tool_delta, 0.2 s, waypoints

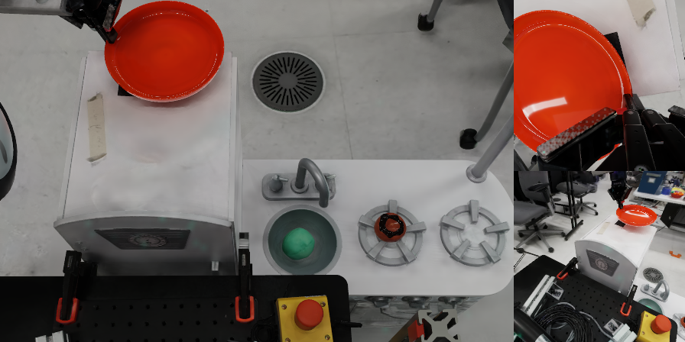R -228 748 586, 28 96 -9, -92 30 27, 2. Camera 808, 0 90 43, 100 0 0

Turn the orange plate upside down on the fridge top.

R501493489491500500498
